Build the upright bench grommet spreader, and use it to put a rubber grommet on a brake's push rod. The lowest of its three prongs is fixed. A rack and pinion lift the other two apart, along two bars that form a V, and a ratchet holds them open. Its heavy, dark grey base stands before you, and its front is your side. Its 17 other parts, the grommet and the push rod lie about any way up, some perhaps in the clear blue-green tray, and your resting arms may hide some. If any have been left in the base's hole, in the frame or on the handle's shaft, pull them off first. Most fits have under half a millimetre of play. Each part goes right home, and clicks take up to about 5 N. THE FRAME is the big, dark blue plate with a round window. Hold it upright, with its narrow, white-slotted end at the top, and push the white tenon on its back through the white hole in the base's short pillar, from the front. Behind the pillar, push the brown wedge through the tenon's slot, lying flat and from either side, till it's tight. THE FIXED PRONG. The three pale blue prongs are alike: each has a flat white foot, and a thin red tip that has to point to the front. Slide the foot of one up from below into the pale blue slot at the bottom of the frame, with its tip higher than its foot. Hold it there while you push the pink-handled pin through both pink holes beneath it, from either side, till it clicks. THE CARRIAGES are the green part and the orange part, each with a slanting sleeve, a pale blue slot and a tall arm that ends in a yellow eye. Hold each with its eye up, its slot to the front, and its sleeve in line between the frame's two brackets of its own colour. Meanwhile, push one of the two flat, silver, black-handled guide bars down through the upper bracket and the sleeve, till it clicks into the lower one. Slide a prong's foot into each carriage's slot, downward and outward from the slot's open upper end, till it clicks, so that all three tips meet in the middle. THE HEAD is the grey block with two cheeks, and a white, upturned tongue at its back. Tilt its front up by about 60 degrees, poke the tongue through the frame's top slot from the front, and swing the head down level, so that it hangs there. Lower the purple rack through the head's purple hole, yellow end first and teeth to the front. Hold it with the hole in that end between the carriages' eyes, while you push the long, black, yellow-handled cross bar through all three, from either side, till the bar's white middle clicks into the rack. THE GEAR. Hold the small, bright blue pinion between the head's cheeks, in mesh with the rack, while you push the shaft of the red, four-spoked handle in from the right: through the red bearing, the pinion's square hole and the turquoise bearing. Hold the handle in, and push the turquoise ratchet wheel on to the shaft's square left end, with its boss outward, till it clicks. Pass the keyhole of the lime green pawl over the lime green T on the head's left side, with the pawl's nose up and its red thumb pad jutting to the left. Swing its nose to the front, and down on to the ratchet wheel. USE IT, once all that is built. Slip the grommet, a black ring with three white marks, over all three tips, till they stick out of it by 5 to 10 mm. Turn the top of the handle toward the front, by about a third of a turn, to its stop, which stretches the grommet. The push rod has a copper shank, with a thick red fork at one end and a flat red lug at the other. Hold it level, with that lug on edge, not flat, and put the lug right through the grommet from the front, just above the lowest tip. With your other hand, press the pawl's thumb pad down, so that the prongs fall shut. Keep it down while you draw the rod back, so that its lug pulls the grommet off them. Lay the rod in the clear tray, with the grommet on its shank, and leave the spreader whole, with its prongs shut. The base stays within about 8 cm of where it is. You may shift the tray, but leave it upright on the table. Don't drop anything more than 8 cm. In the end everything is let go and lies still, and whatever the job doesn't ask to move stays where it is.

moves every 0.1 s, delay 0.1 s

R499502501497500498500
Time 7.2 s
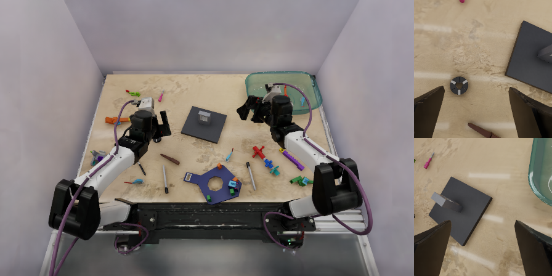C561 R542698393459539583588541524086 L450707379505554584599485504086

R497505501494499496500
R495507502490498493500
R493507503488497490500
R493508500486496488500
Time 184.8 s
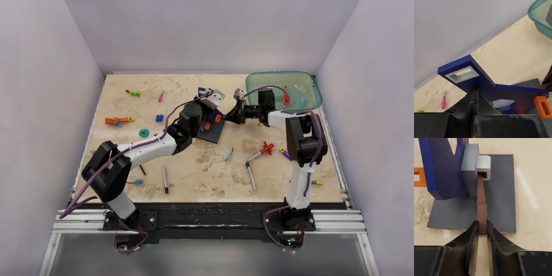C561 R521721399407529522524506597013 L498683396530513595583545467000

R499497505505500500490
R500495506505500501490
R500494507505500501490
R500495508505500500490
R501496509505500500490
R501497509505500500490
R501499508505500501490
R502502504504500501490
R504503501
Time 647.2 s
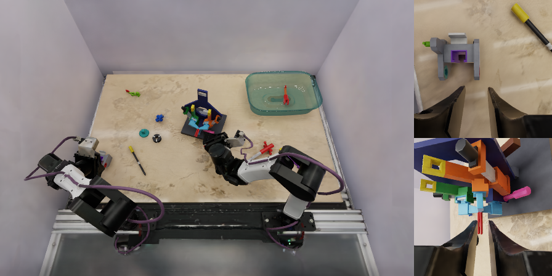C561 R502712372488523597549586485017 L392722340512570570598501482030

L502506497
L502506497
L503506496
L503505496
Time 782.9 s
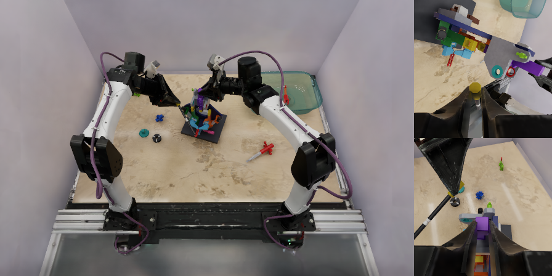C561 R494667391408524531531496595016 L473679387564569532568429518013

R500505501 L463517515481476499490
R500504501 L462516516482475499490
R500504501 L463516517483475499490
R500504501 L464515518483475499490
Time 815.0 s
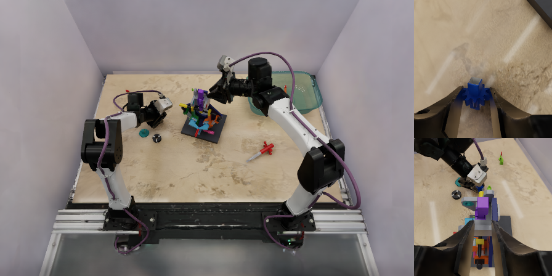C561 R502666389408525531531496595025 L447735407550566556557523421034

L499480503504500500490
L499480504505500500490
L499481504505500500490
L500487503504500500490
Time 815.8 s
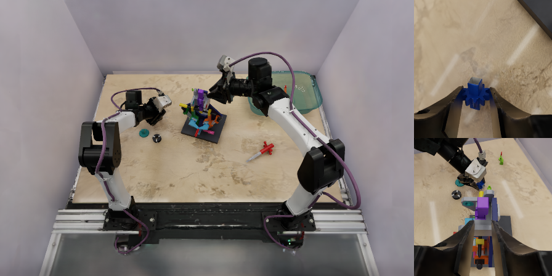C561 R502666389408525531531496595025 L447729408550564558557527422034

L500503500
L500503500
L500503500
L500503500
L500504500
L500504499
L500504499
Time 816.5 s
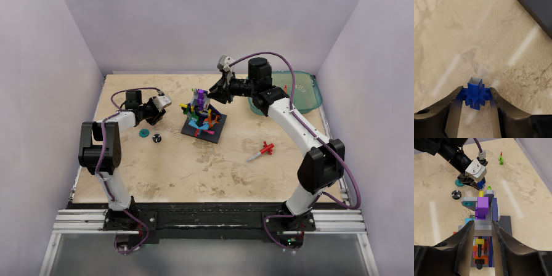C561 R502666389408525531531496595025 L447728408550563559557527422034

L500505498
L499505498
R511500500497501500500 L499505498
R521501499495502499500 L500505498
R531505501488505498500 L500505498
R537509501482507497500 L500505498
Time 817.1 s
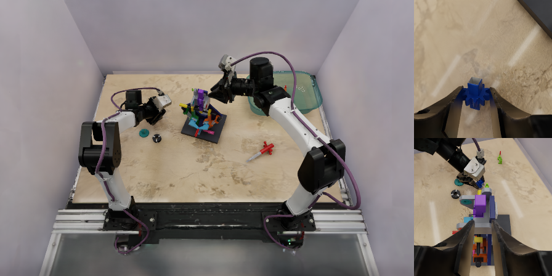C561 R504666389409525532533497595025 L447728408550563559557528423034

R538513500477509497500 L499504498
R536514499474509498500 L500503498
R535517497472510499500 L500502498
R535520496471510499500 L500502499
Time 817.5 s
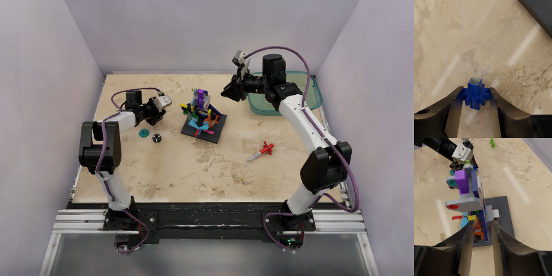C561 R516667392413533537543511590025 L447729408550564559557527422034

R535524495469511499504 L500502499
R534526494469511500505
R534529494468512501508
R534533493467512502505
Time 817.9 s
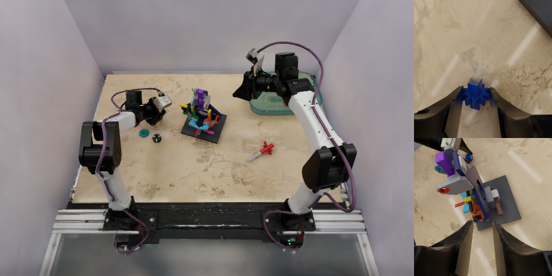C561 R528670392418541541554528580029 L447729408550564559557527422034

R534533492468512502508
R534532492469513503505
R533531490470513504508
R533531489470514504505
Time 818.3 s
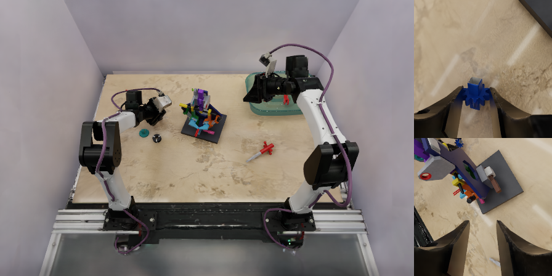C561 R540676391424550541564545562038 L447729408550564559557527422034

R533535488470514505508
R533539486469515506505
R533544483469516506506
R532546481469516507500
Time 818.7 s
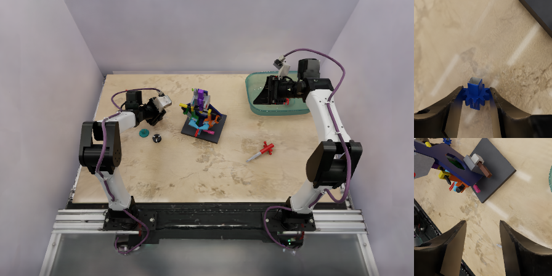C561 R551682390429556543570558542046 L447729408550564559557527422034

R531545480469516507500
R531544480471517507500
R530544478471517508500
R530546475471518508500
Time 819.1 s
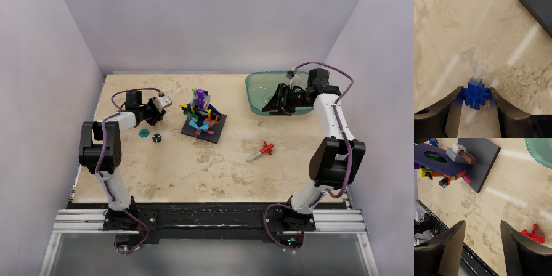C561 R562691386433561542572568516049 L447729408550564559557527422034

R528545474472518508500
R527544473473518508500
R517533478479513507500
R516532477480513507500
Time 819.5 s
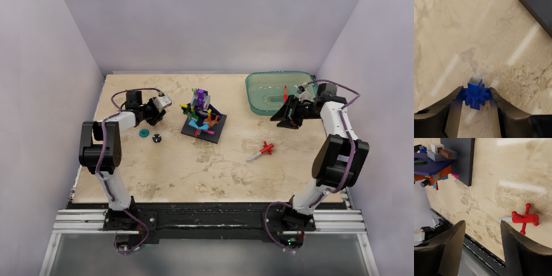C561 R571702380436566540568573489049 L447729408550564559557527422035

R516533476480514507500
R513529479482511506500
R513528479483512506500
R510525481485511506500
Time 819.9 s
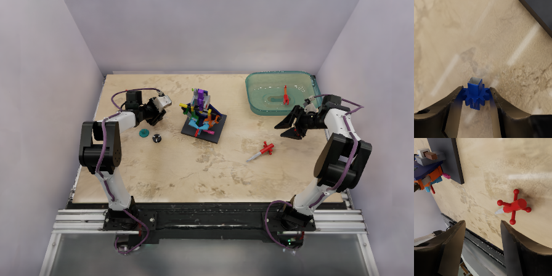C561 R576709374438568539562573471049 L447729408550564559557527422035

R509528478484511507500
R507523481486509506500
R504520487489507504500
R500519489490505504500
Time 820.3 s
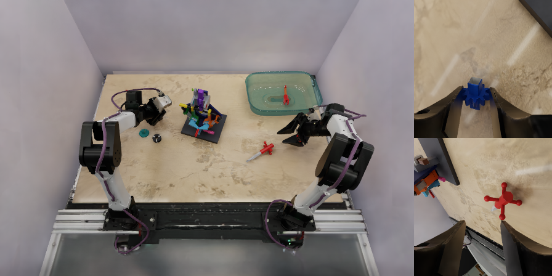C561 R579714370439569538556572459049 L447729408550564559557527422035

R499520489490505504500
R500519490491505504500
R500519490491505504500
R500519491491504504500
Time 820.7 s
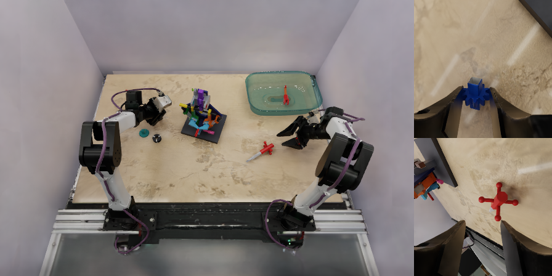C561 R579717369439570538553571454049 L447729408550564559557527422035

R499519490491504504500
R499518491491503504500
R499517490491503504500
R499514492492502503500
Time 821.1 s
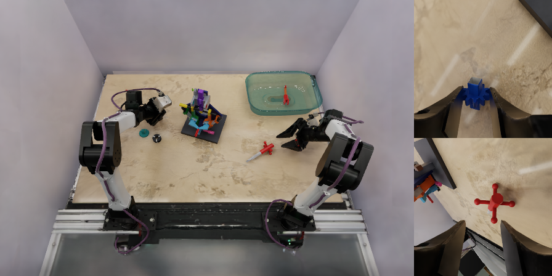C561 R579720368440570539552571452049 L447729408550564559557527422035

R499512491492502503500
R499511491492502503500
R498511491492502503500
R498511491493501503500
